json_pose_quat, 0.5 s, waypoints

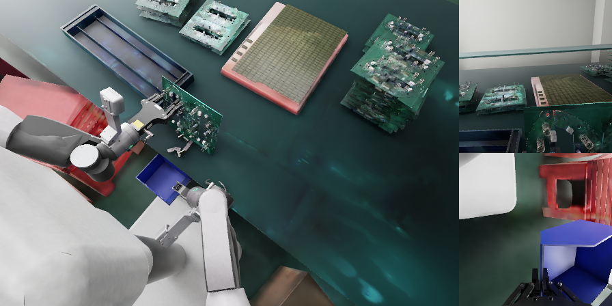R 209 42 -84, 0 57 -82, 1 82 57, 4. L 377 185 91, 99 -1 -17, -1 -100 -2, 37. Camera 156 -191 701, 29 22 -93, 60 -80 0
{"right": {"position": [0.209, 0.042, -0.084], "rotation": [0.000, -0.006, -0.954, -0.300], "gripper": 0.004}, "left": {"position": [0.377, 0.185, 0.091], "rotation": [0.004, -0.764, 0.009, -0.645], "gripper": 0.037}}

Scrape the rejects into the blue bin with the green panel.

{"right": {"position": [0.209, 0.042, -0.083], "rotation": [0.000, -0.005, -0.954, -0.301], "gripper": 0.000}, "left": {"position": [0.356, 0.185, 0.087], "rotation": [0.004, -0.768, 0.008, -0.640], "gripper": 0.000}}
